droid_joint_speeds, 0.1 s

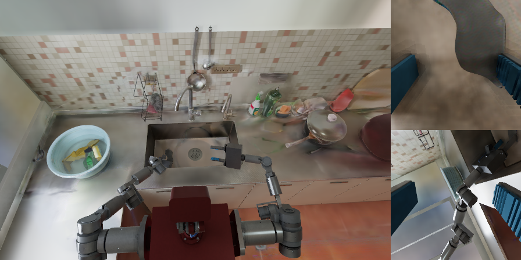R joints 127 -79 78 65 -91 68 40, 457 -143 345, 31 93 -21, -44 -5 -89, 74. L joints -126 -100 147 -30 -13 40 -29, 561 179 23, 39 -11 -92, -34 -94 -3, 74. Camera -97 -2 1413, 56 -3 -83, -5 -100 1

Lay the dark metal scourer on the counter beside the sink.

[0.00, 0.00, 0.00, 0.00, 0.00, 0.00, 0.00, 0.00, -0.01, -0.01, 0.00, 0.04, 0.00, -0.02, 0.01, 0.00]
